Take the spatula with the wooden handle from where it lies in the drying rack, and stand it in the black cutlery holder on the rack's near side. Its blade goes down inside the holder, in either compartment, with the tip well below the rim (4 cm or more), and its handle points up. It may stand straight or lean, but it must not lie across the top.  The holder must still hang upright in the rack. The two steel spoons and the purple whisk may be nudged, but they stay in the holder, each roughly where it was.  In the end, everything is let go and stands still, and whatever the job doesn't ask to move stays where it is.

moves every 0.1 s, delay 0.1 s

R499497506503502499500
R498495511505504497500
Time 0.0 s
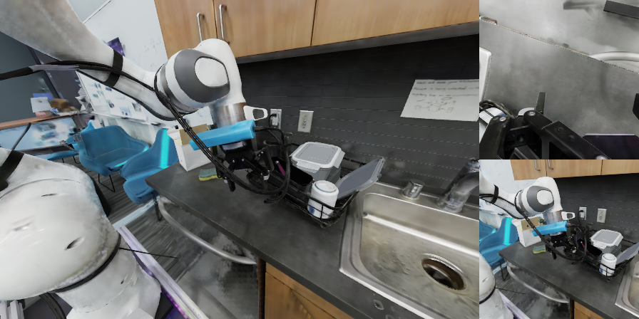C527 R503570337518595475409526532089e407465278

R495490524511508494500
R492485535516512492500
R489482543519514490500
R487481545520515489500
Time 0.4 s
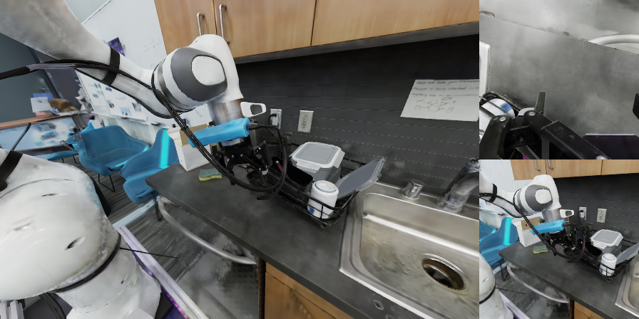C527 R503568343521596482413527541089e406465277

R486483545521516489500
R485484544521516489500
R485486543522516489500
R486487543522516489500
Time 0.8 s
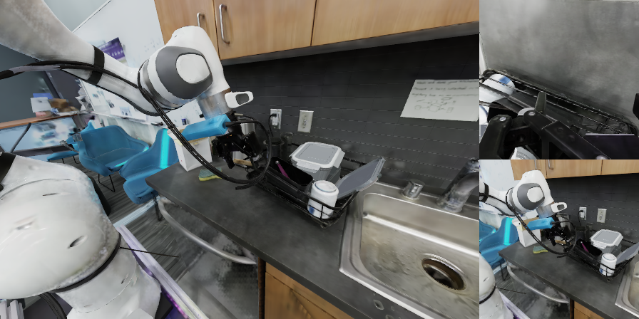C527 R500563357531595497424526559089e401467275

R486489543522516490500
R487490542521516490500
R488491539520515490500
R491493534518514491500
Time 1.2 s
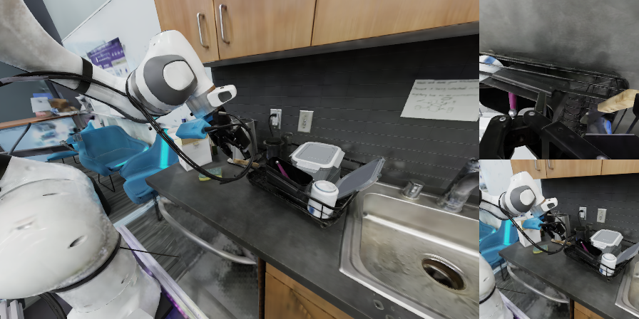C527 R497560371541590512436520575089e398468275

R495494526515513493500
R498495519512511494500
R500496515510509495500
R500497513509508495500
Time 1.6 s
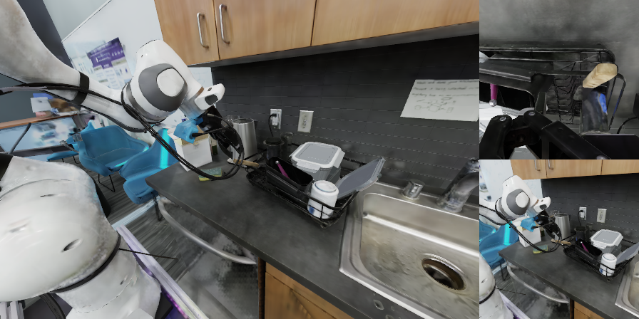C527 R494558380549585520446512583089e394469278

R501498511507507496500
R501499509506506496500
R502499506504504497500
R503499506504504497500e497499507
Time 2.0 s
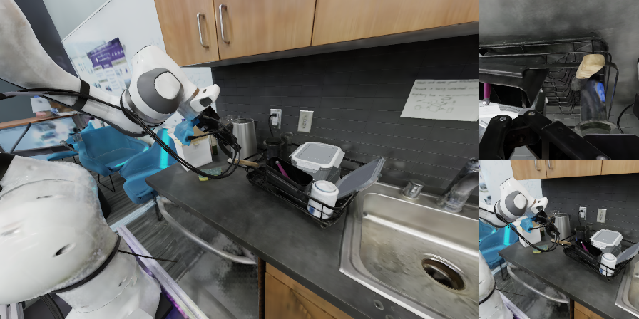C527 R493558384553582522451508587089e392469280

R503499507504504497500
R502499508505504497500
R503501506503503497500
R503501503502502498500
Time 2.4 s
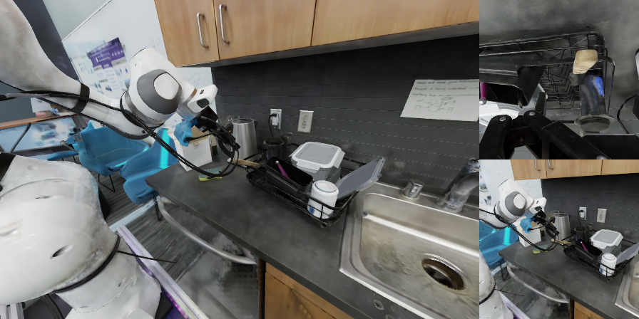C527 R492557386555580524454505589089e391469281

R504501501
R504501501
R504501500
R504501500
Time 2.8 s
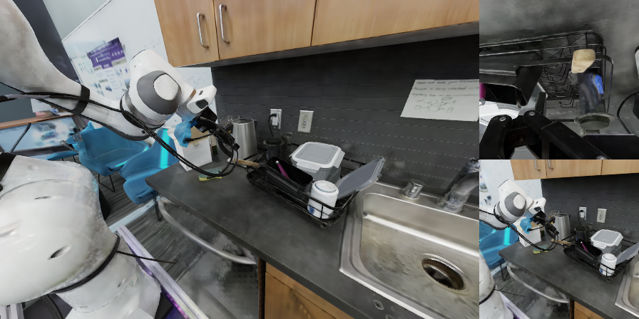C527 R492557387556579524455504589089e391469282

R504501500
R502501501
R501500501
hold
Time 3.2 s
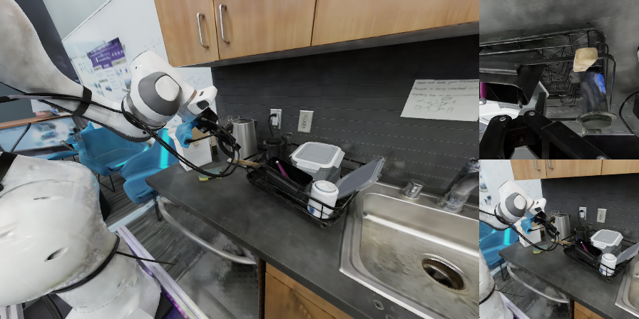C527 R493558387557579524456504590089e391469283

hold
hold
R502507502501499498500
R505515503501497496500
R508527503502496495500
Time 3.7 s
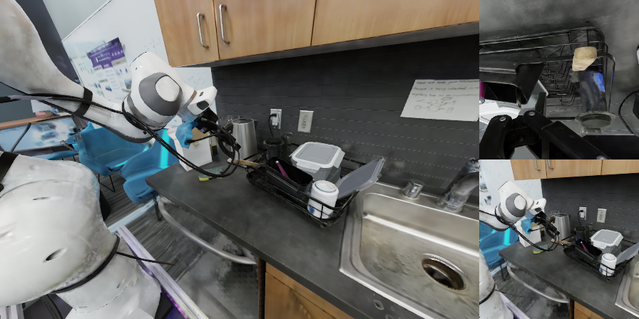C527 R493557387557578525455504589089e390469283

R509534502502496495500
R509534502502496496500
R506525501501498498500
R506519501501498498500
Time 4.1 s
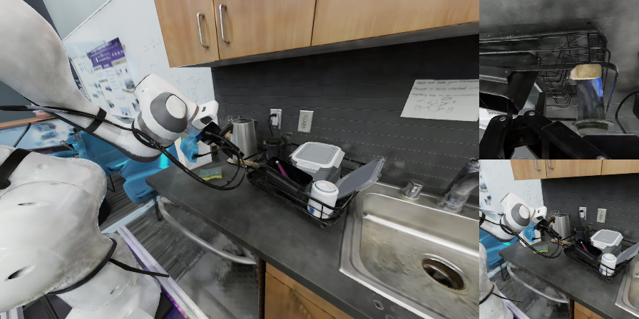C527 R496567388561574530451505587089e389468296

R505514503
R505513502
R505512501500499498500
R505510501
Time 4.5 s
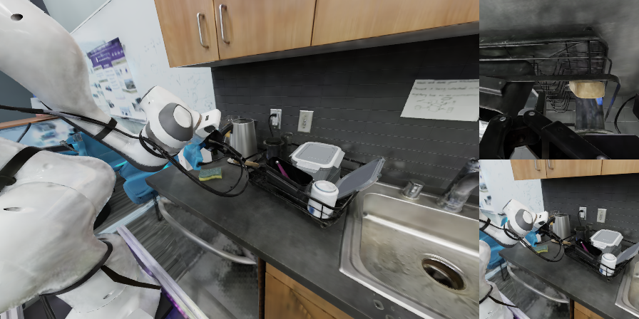C527 R497572389561573531450505586089e390468305

R504506500
R504505499
R504505500501500498500
R505507501e496506523
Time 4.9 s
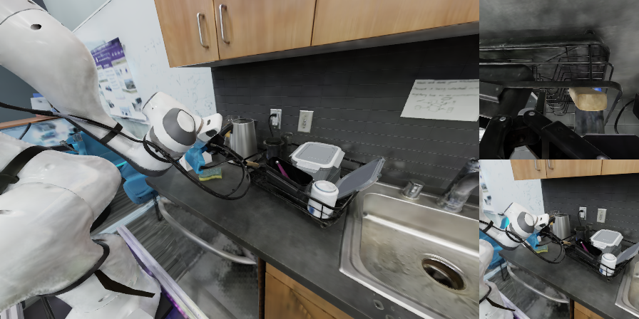C527 R498574390561572532449505586089e389468310

R505505499
R505501498
R504497499
R503495500
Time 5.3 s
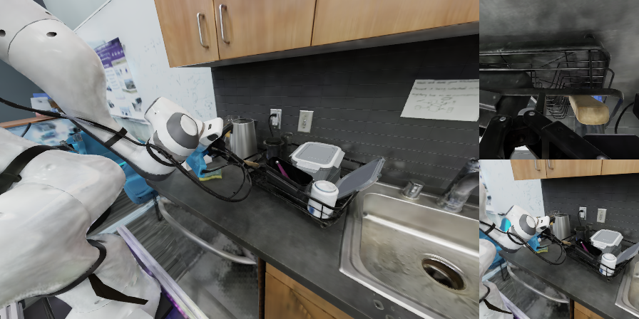C527 R498577390561572532449505586089e389469316

R503495500
R503495500
R503495500
R503495500
R502497500
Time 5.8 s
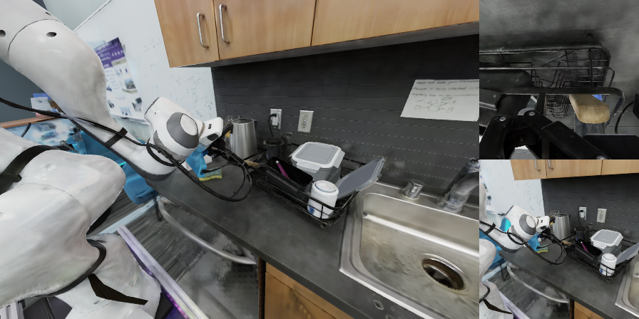C527 R498577390562572532449505586089e389470316

R501498500
hold
hold
hold
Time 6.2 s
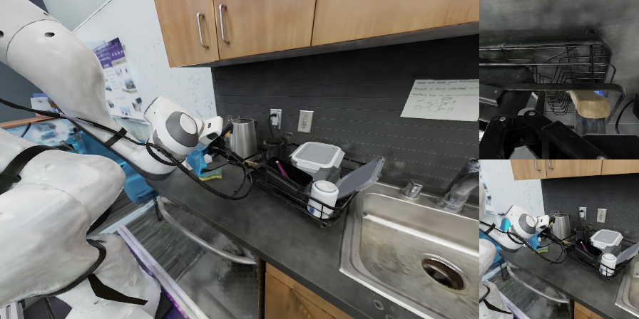C527 R499576390563571532449506586089e388470316

hold
hold
R500501499500500500460
R500502499500500500460
R500502499500500500460
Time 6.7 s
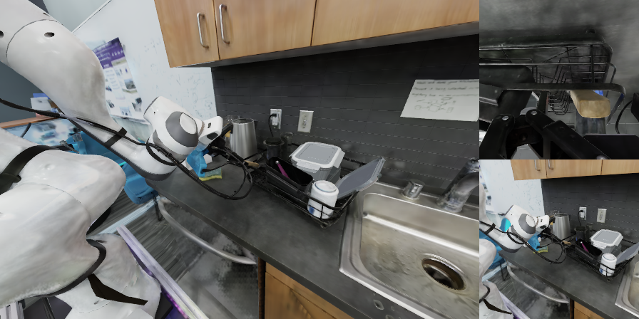C527 R499576390563571532449506586081e388470316

R500501500500500500460
R500500500500500500460
R500499500500499500460
R500499500500499500460
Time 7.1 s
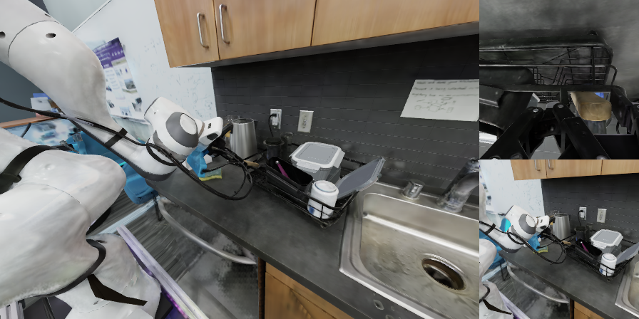C527 R499576390563571532450506586044e388470317

R500499500500499500462
R500500500500500500471
R500500500500500500474
R500500500500500500474
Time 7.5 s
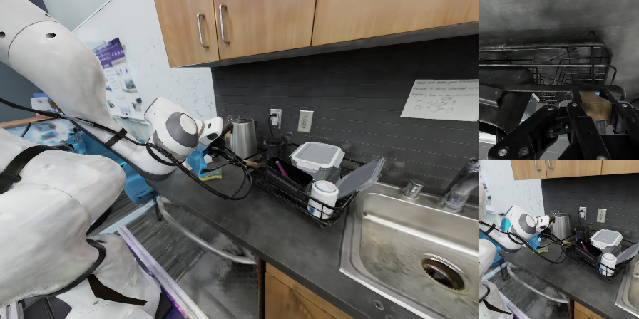C527 R499576390563571532449506586026e388470316

R498496498499499502474
R495492496499499503490
R489483491497498506490
R482480488495498510490
R477471484493496514490e539490384
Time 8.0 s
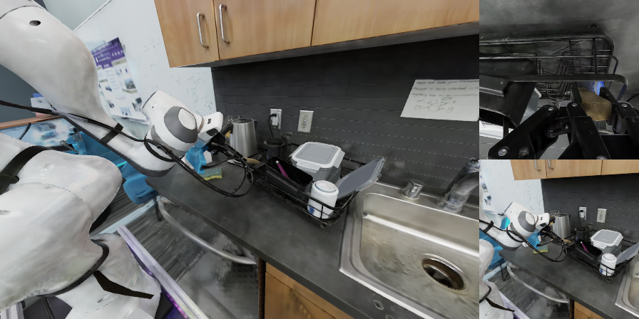C527 R499571389562571532450505586026e390468307

R473464481492495518490e541501377
R474452481491494521490e541512383
R474439482490493523490e536519399
R477431485491492523490
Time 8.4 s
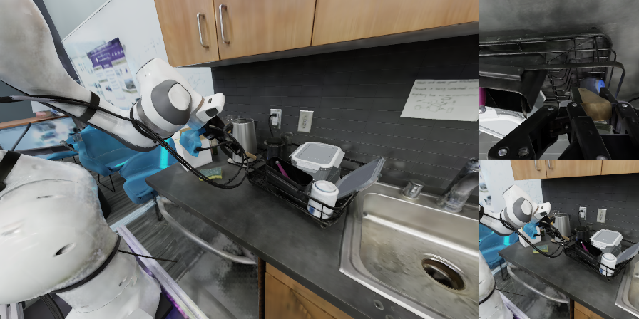C527 R496559383552581528449504586026e398467279

R481430487492491522490
R489436485492492521490
R495442485492492520490
R502450482492492519490
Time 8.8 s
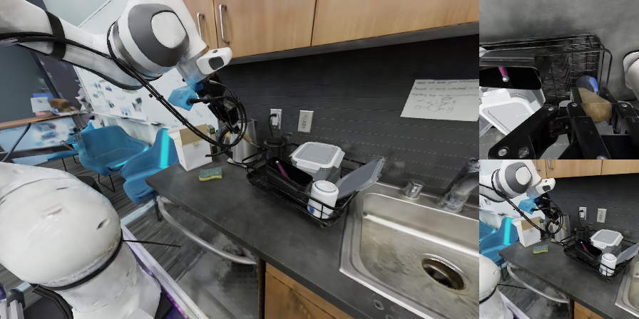C527 R494537377535590524445499584026e405472262

R505456480493492518490
R509465476493492517490
R512472473494492516490
R513482472494493515490
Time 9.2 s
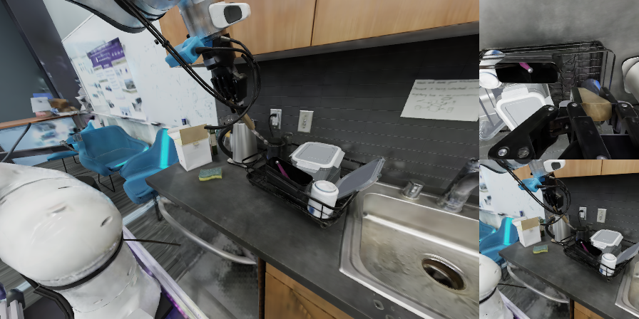C527 R499522367523595520443496582026e408472260

R511490475495493513490
R507496482496493511490
R503503487497494509490
R501507491498494508490
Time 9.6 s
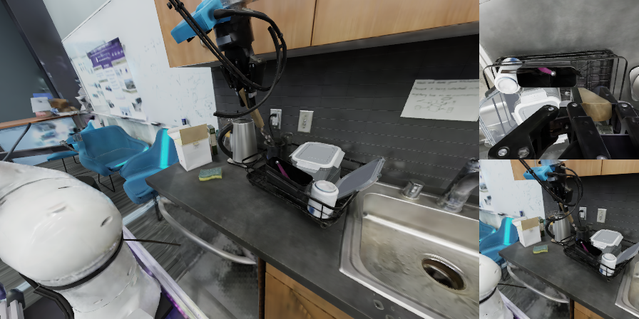C527 R505517356515597517442495582026e411471261

R499509493498494507490
R499509494498495507490
R498508495498495506490
R497507498498495505490
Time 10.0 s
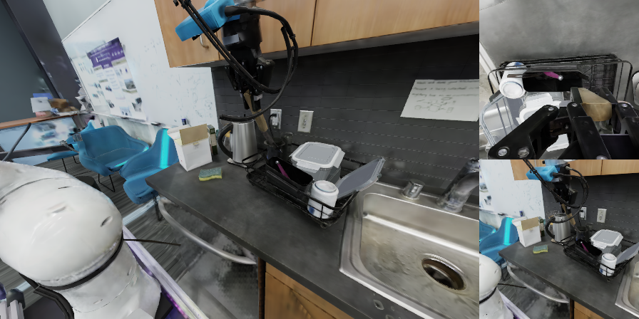C527 R507519352512598517442493581026e411471260

R497507498498495505490
R497508498498495504490
R497509496498495504490
R497510496498496504490
